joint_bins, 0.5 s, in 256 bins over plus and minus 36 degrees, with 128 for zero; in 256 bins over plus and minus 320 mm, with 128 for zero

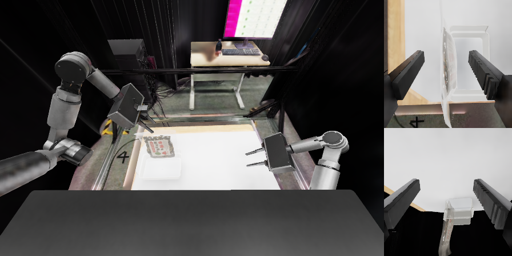R joints 113 -79 -66 -93 47 122 98, 419 -278 131, 11 63 -77, -99 17 1, 55. L joints -137 -83 123 -107 -60 116 24, 505 178 291, 0 -42 -91, -100 -3 1, 46. Torso joints 544. Base. Head 0 52. Camera 143 -1 738, 62 1 -79, 0 -100 -1

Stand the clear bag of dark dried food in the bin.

128 128 128 128 128 128 128 152 114 127 122 131 117 137 122 127 128 128 128 128 128 128
